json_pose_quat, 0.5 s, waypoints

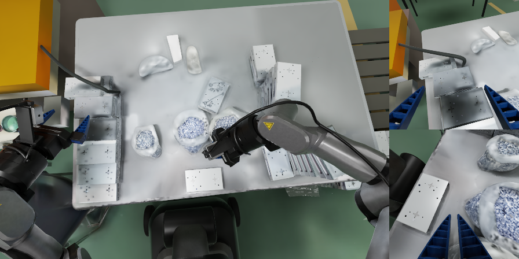R 295 -84 85, -23 57 -79, 93 36 -1, 11. L 439 324 206, 78 -19 -59, -25 -97 -2, 101. Camera 267 -23 754, 18 -3 -98, -9 -100 1
{"right": {"position": [0.295, -0.084, 0.085], "rotation": [0.268, -0.537, -0.780, -0.180], "gripper": 0.011}, "left": {"position": [0.439, 0.324, 0.206], "rotation": [0.048, 0.884, -0.119, 0.450], "gripper": 0.101}}

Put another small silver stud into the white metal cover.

{"right": {"position": [0.360, -0.050, 0.113], "rotation": [0.091, -0.387, -0.917, -0.038], "gripper": 0.010}}
